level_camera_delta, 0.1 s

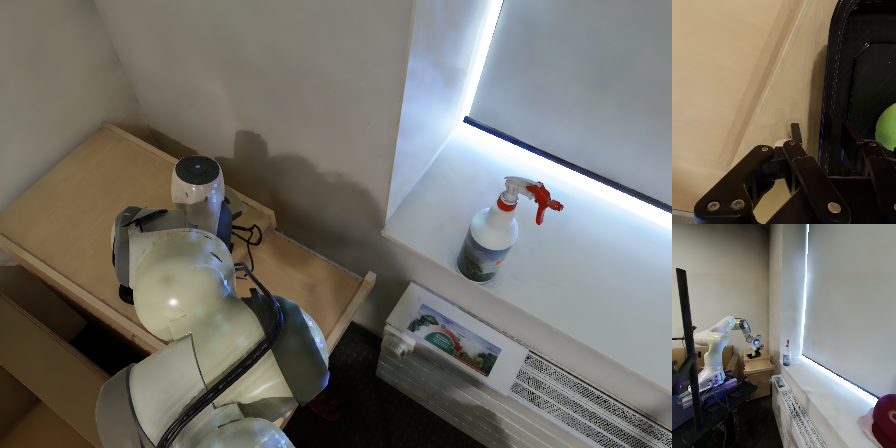R -294 1001 515, -21 98 2, -97 -21 12, 42. Camera 1024, 0 85 52, 100 0 0

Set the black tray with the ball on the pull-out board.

R500498500500500500501
